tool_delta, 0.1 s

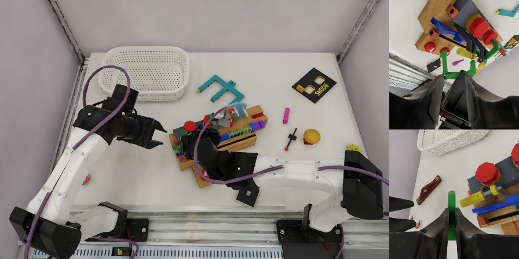R -31 751 409, -36 32 87, 79 61 10, 10. L -109 731 404, 31 87 37, 32 -46 83, 31. Camera 958, -1 86 50, 100 1 0

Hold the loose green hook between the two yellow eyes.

R511489483497497493490 L500500500500500500501
